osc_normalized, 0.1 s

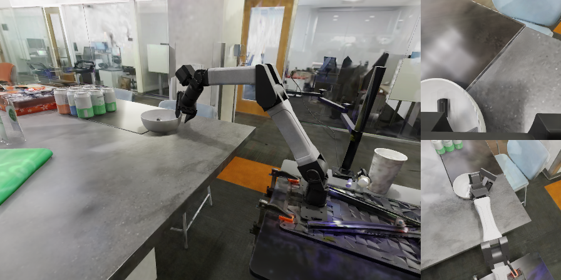R 568 -137 37, 58 -41 -70, -75 -61 -26, 36. Camera 96 643 345, 36 -84 -40, -91 -41 5

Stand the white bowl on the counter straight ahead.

[0.000, 0.000, 0.000, 0.000, 0.000, 0.000, 0.04]
